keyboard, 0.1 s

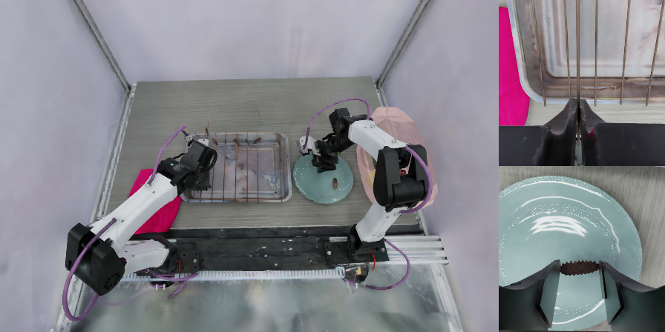R 236 884 473, -50 86 -4, -10 -1 100, 45. L -168 817 372, 0 87 50, 100 0 -1, 2. Camera 941, -1 88 47, 100 1 0

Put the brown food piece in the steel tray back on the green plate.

R> d1 f2 x1 L> x2
